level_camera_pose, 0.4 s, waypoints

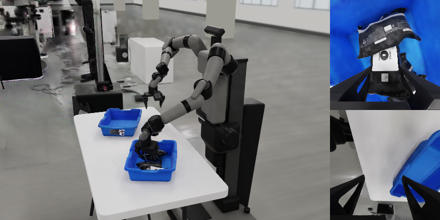R -72 701 1987, 1 100 2, -95 2 -32, 89. L -83 806 1511, 11 97 24, 91 0 -41, 63. Camera 854, 0 34 94, 100 0 0
R482675747501600502405502468089 L479701628511597524591500459063

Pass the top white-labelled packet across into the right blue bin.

L479700626511597524591500459057
